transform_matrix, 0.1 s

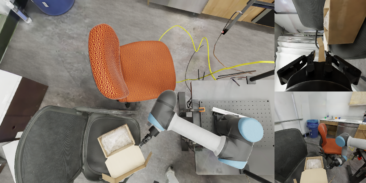R 536 125 596, 73 69 3, 3 1 -100, 36. Camera 557 -74 1868, 0 -15 -99, -100 2 0
matrix: 0.686 0.033 0.727 0.536 -0.727 0.010 0.686 0.125 0.015 -0.999 0.031 0.596; gripper: 0.036

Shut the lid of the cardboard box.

matrix: 0.686 0.030 0.727 0.533 -0.727 0.013 0.686 0.136 0.011 -0.999 0.031 0.581
